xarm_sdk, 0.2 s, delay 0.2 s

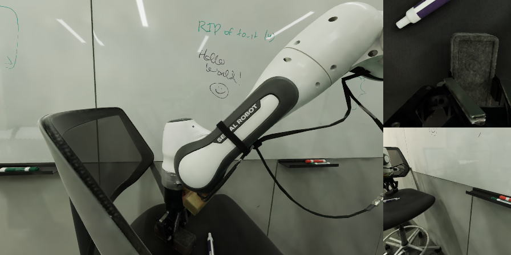R 499 449 16, 1 0 -100, -58 82 -1, 47. Camera 109 568 403, 92 -36 -15, -36 -93 5
arm.set_servo_cartesian([498.9, 449.5, 15.9, -179.5, 0.4, -144.8])
arm.set_gripper_position(449)

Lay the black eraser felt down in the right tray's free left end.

arm.set_servo_cartesian([507.2, 432.8, 74.8, -180.0, -0.2, -144.5])
arm.set_gripper_position(72)
